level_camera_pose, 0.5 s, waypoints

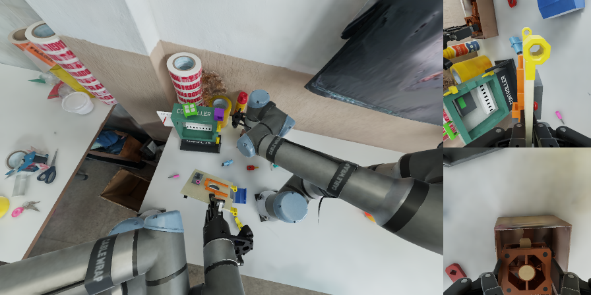R 206 675 343, 13 99 -3, 35 -2 94, 60. L 3 517 13, -12 69 71, -30 66 -69, 8. Camera 762, 7 92 38, 100 -7 0
R551669336513599497535498594060 L501629253488569571470566431008

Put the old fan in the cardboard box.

R551669336514599497535498594072 L501629253488569571470566431000
